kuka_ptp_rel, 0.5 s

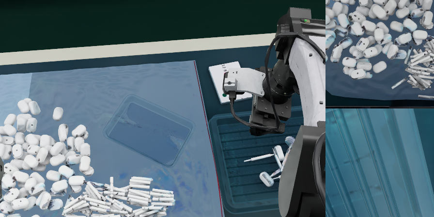R joints -12 134 121 -77 -10 -86, 451 -246 80, 4 17 -99, 96 -28 -1, 88. L joints 13 78 99 -85 6 11, 274 229 312, 45 0 -90, 0 -100 0, 94. Camera 55 -13 805, 51 -5 -86, -9 -100 0

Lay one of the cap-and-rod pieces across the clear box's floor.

R: PTP_REL {A1 -0.79, A2 -3.74, A3 -5.59, A4 0.08, A5 1.44, A6 -12.39}
R: GRIP(88.4)
